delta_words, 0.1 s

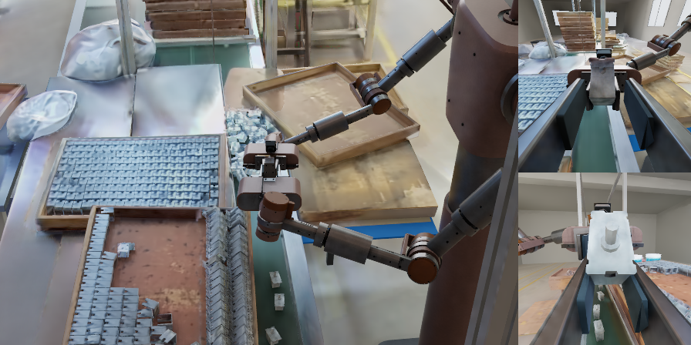R 27 1104 1516, -5 -29 -96, -100 2 4, 20. L 28 1082 1488, 3 16 99, 100 -1 -3, 32. Camera 1312, 0 59 81, 100 0 0

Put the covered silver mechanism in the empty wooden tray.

R right 2 down 3 away 13 tipaway 0 close 20 L up 1 near 12 tipaway 0 close 1
